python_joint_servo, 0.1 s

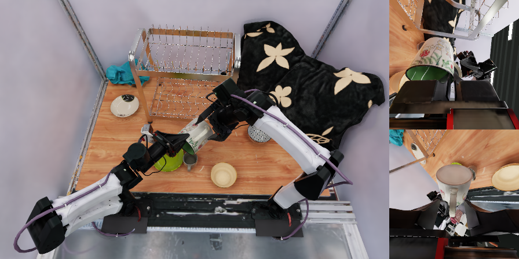R joints 45 88 97 -67 -6 86, 225 -11 268, 29 44 -85, -56 -64 -52, 66. L joints -45 43 18 26 -4 -100, 207 59 251, 75 -66 0, 11 13 98, 7. Camera -178 7 942, 51 2 -86, 2 -100 -2
right.servo_j([0.779, 1.532, 1.690, -1.178, -0.106, 1.500])
right.gripper.move(0.066)
left.servo_j([-0.790, 0.752, 0.308, 0.452, -0.065, -1.738])
left.gripper.move(0.007)

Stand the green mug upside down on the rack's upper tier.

right.servo_j([0.779, 1.550, 1.676, -1.162, -0.103, 1.504])
left.gripper.move(0.000)
